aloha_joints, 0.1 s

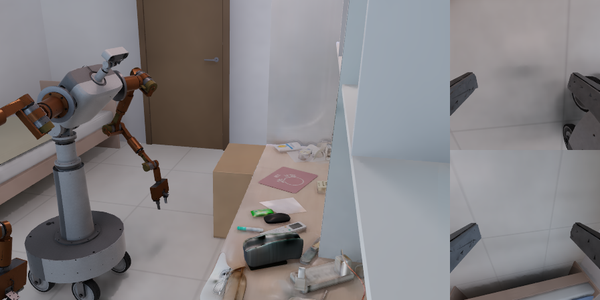R joints 81 -12 -59 -65 81 67 -15, 531 -924 -48, -8 -19 -98, 9 -98 18, 84. L joints 71 98 -94 -81 9 46 -17, 316 454 -384, 12 -1 -99, 1 -100 1, 84. Base. Camera 1535 -1632 861, -33 88 -34, 94 35 0
[1.246, 1.716, -1.640, -1.417, 0.162, 0.796, -0.296, 1.00, 1.422, -0.203, -1.026, -1.143, 1.419, 1.162, -0.267, 1.00, 0.000, 0.000, 0.000]

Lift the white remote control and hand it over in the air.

[1.246, 1.716, -1.640, -1.417, 0.162, 0.796, -0.296, 1.00, 1.264, -0.036, -0.912, -1.118, 1.565, 1.206, -0.286, 1.00, 0.000, 0.000, 0.000]
